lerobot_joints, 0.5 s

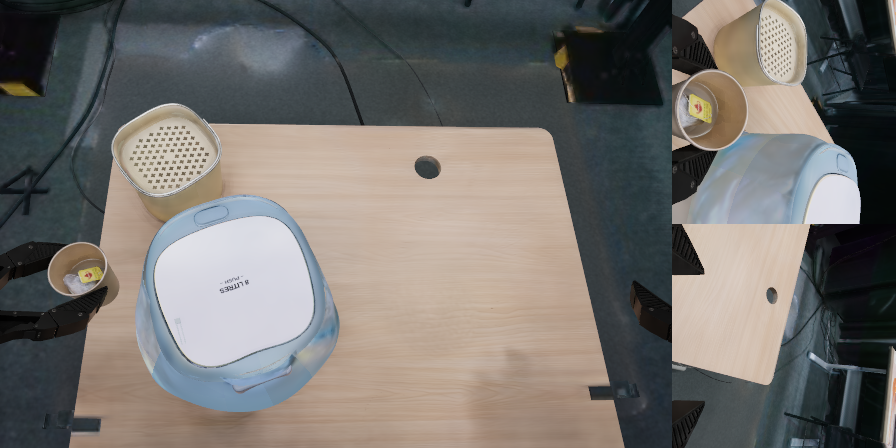R joints 27 -22 -50 -133 -9 53 61, 375 -461 212, 76 28 -59, 35 -94 1, 108. L joints 25 34 26 -129 13 36 -59, 383 262 175, 54 -64 -55, -76 -64 0, 65. Camera 145 1 855, 41 -7 -91, -3 -100 7
{"right_j1.pos": 26.7, "right_j2.pos": -21.6, "right_j3.pos": -50.0, "right_j4.pos": -133.3, "right_j5.pos": -9.0, "right_j6.pos": 52.8, "right_j7.pos": 60.8, "right_grip.pos": 100, "left_j1.pos": 25.4, "left_j2.pos": 33.9, "left_j3.pos": 26.0, "left_j4.pos": -128.7, "left_j5.pos": 13.3, "left_j6.pos": 35.9, "left_j7.pos": -58.8, "left_grip.pos": 61}

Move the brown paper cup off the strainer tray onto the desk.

{"right_j1.pos": 26.7, "right_j2.pos": -21.6, "right_j3.pos": -50.0, "right_j4.pos": -133.3, "right_j5.pos": -9.0, "right_j6.pos": 52.8, "right_j7.pos": 60.8, "right_grip.pos": 100, "left_j1.pos": 34.4, "left_j2.pos": 32.7, "left_j3.pos": 27.5, "left_j4.pos": -125.1, "left_j5.pos": 11.3, "left_j6.pos": 20.8, "left_j7.pos": -64.8, "left_grip.pos": 57}
